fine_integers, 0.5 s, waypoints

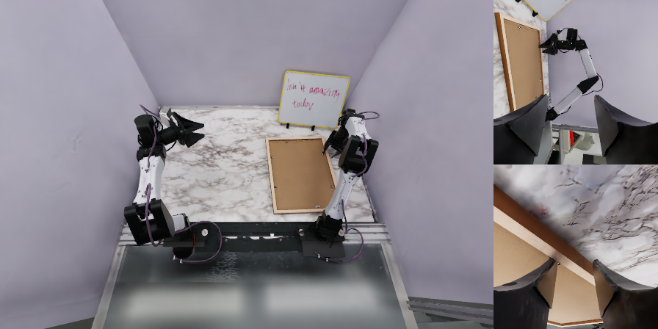R 419 -419 29, 6 0 -100, -61 -79 -4, 46. L 328 214 326, 61 -78 -12, 2 -13 99, 59. Camera -187 38 959, 49 -1 -87, 0 -100 1
41861,-41944,2880,-29540,10023,-931,4642,32780,21396,32607,16424,5030,5444,5941

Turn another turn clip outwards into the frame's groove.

42666,-40955,4573,-30390,8625,-2940,2698,32768,21391,32589,16416,5036,5427,6006
